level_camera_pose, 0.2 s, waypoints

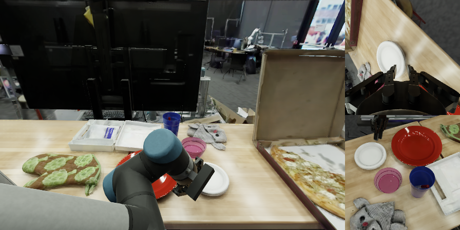R 93 470 401, 38 84 38, -60 54 -60, 31. Camera 535, 2 47 88, 100 -4 0
R523617350538584538440554440031

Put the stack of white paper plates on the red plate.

R524623351538585538440553440031
